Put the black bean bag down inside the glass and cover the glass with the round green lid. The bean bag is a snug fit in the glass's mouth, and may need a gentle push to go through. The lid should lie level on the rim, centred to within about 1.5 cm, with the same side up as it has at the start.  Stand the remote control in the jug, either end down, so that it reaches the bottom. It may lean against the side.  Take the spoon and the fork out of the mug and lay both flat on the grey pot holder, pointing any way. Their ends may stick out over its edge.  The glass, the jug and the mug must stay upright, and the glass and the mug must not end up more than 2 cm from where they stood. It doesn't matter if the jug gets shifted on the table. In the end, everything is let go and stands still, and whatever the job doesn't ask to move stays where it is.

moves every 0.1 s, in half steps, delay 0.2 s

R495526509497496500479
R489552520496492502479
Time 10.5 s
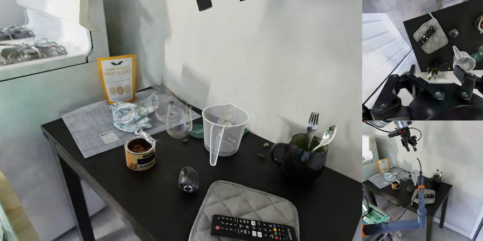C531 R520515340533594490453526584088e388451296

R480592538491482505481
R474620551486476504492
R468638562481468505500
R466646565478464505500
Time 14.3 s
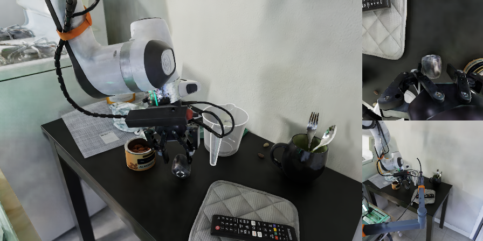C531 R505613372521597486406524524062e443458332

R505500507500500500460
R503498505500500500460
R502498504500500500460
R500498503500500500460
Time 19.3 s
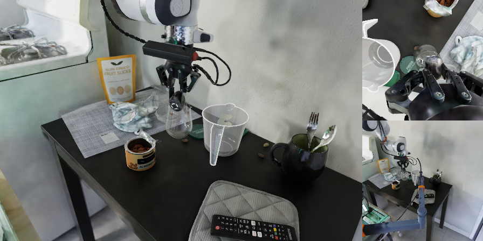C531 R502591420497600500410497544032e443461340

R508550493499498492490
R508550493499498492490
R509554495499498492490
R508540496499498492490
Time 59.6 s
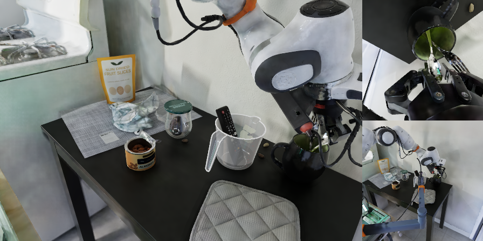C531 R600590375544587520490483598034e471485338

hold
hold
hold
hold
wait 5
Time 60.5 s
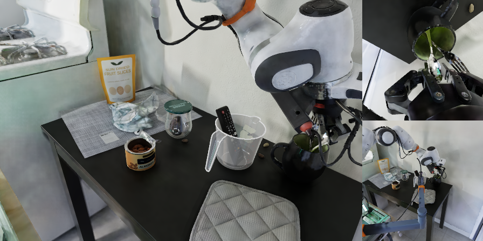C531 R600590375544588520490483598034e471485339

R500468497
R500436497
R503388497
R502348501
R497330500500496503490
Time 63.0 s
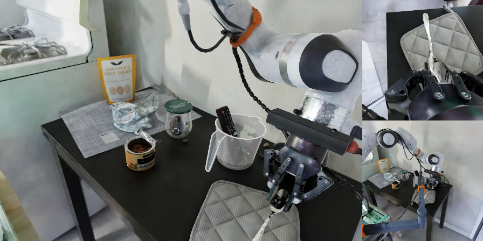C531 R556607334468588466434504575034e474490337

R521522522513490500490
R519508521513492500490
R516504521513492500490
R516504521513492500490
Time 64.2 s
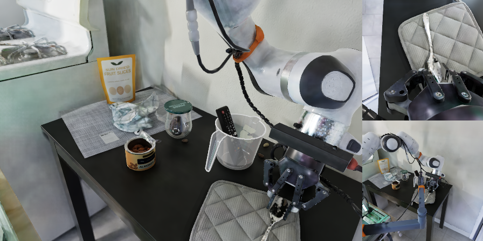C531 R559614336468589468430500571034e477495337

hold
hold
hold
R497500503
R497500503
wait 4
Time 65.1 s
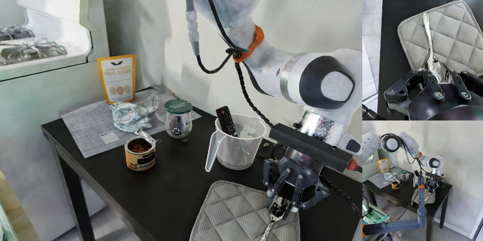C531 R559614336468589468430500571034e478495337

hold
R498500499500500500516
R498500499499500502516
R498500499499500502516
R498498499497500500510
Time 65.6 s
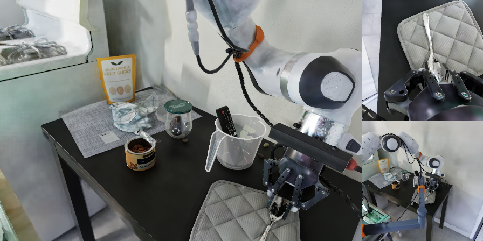C531 R558614337468589469430500571037e478495337

R498472499501498498500
R500446500505498497500
R511404509518492487500
R518368519532486479500
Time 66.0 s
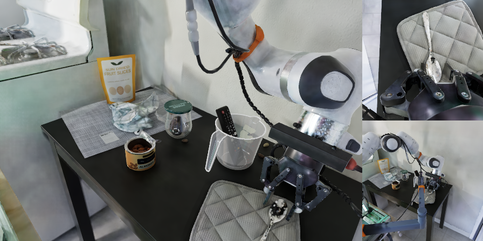C531 R559614337468589469430500571050e477494336

R523348532545480472494
R523340539556478468494
R525354548560474466495
R526368554560474466500
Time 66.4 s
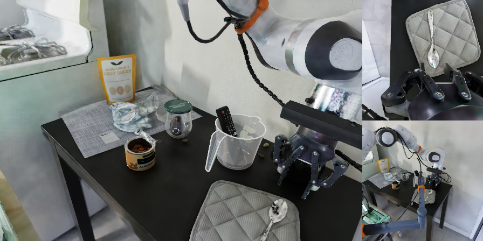C531 R566598341481596481425498566047e472484333

R533390565559472465500
R542404575557472464500
R554430589559472462500
R565450598557472461500
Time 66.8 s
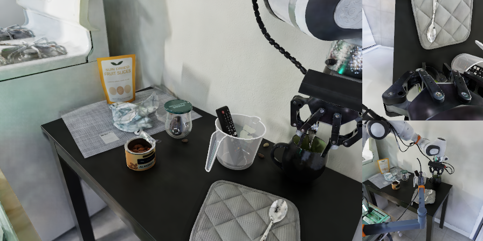C531 R575577352501599515416493553044e464471324

R567488605554472464500
R569520609552474465500
R562548596542478470500
R556562581534482476500
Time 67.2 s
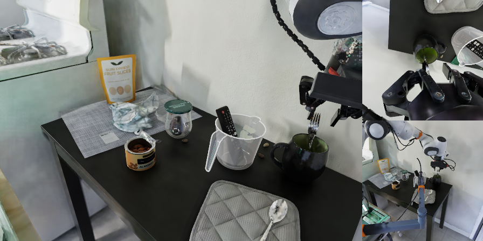C531 R583571366514590541409495542044e464471320

R544544551521488484500
R536518529514492488500
R527494514509496492500
R521482509505496494500
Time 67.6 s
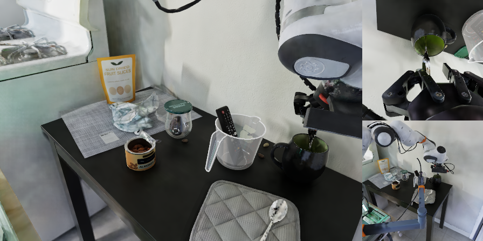C531 R588581377519581556406498534044e471478318

R517480508505496494500
R512484507504496495500
R509490505
R506498502
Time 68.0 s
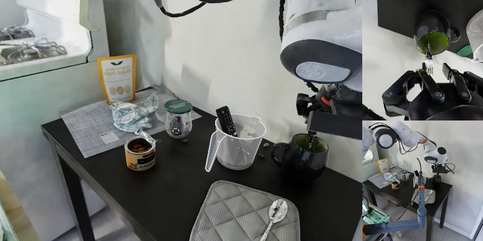C531 R590579378520579557406500533044e472479318

hold
R499504502
hold
hold
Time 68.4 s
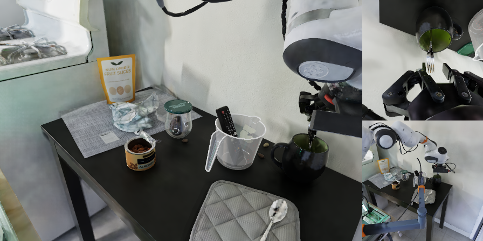C531 R591579378521579558406501533044e472479317

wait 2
R504518511500506500500
R508536522500512500500
R514552534500514500500
R517564542499514502500
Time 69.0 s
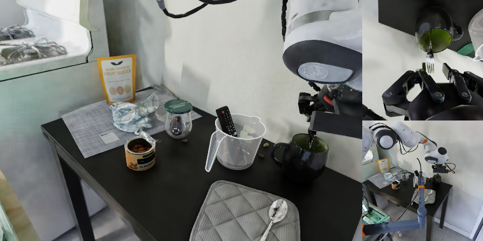C531 R591580379521578558406500533044e473481318

R520558542499510502500
R523548539499510502500
R521530525500508500500
R518514512500508500500
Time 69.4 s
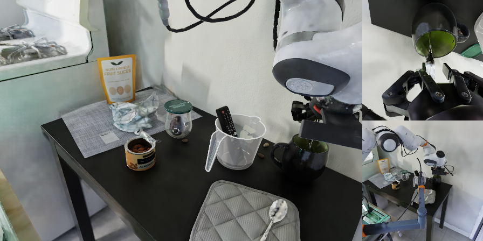C531 R592589384522578558406500535044e476485320

R513504506499508502500
R510500503499508502500
R507498503499508502500
R506500502499506502500
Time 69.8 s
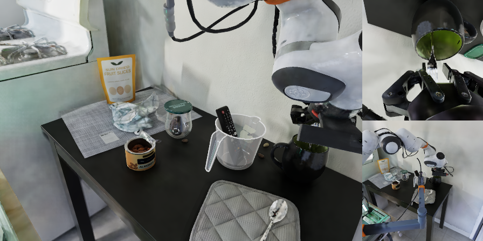C531 R593591386523578558407500536044e478488321

R503502503497506500460
R502504501497504500460
R501504498497502500460
R500504497497500500469
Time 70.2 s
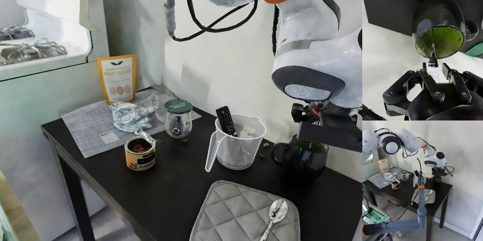C531 R594590387524578558408500539032e478488321

R499502494497500500477
R499502494497500500477
R499502494498500499477
R499502494
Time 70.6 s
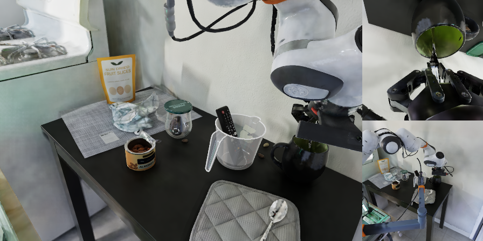C531 R594590387524578557408500539023e478488322

R498502496
R498502496
R498502496
R498502496
R497502497
R497502497
R495502496
R495502496
R494502498
R496472499
R496442499
R496396502
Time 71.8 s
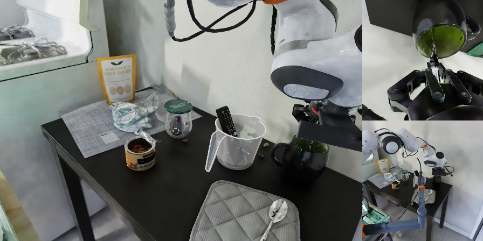C531 R594590386525578557408500540023e477488322

R496356505
R489332507499500507490
R484326507500502510490
R462340493490508515490
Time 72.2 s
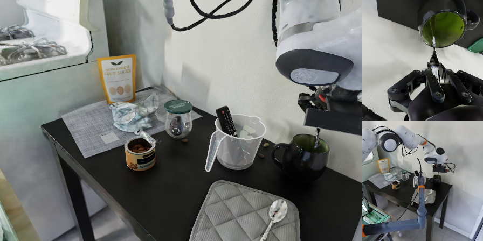C531 R596580386527578556408504539023e475484322

R445358479482512522490
R414392454473516527490
R387418432466522532490
R367466416460526534490
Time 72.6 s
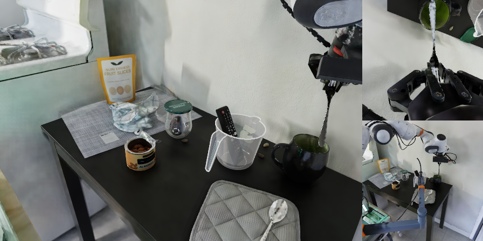C531 R593558383524583550409502541023e467474322

R356502407457528537490
R360544413456530536490
R366572418456530536490
R380592429456530536490
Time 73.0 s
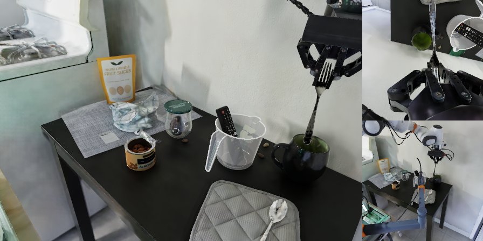C531 R576555369513596525415498552023e456464323

R391604435457530535490
R404610443458528533490
R416614448459526529490
R428622455468522523490
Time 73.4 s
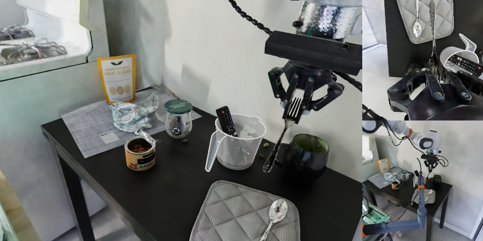C531 R561570358500600504422498562023e454463324

R436628459475518518490
R445628463484514510490
R455628466492510504490
R471612482496508499490
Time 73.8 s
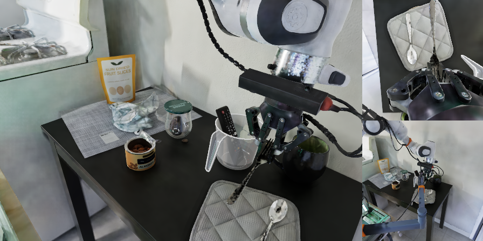C531 R549590349487598488427499569023e457466328

R483598492498506499490
R497574503500506497490
R505558509500506497490
R510532510500506497490
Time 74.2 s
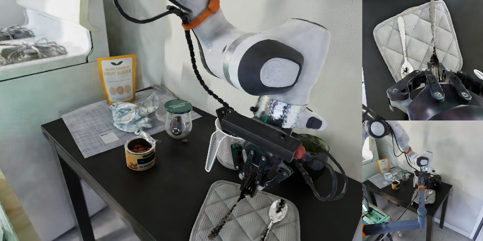C531 R543610344485598486428499570023e462471329

R510512510500506497490
R511500512500506497490
R511496512500506497490
R511496512500506497490
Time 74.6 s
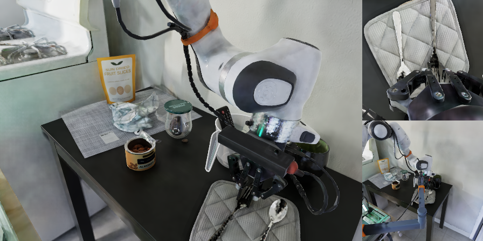C531 R543615344485598486428500570023e465474330

R511496512500506497490
R510496510
R508496509
R505498507
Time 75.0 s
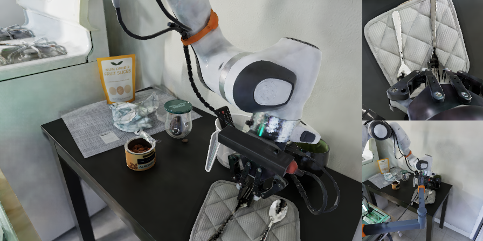C531 R543615345486598486429500571023e465474330

R503500505
R502500501
hold
hold
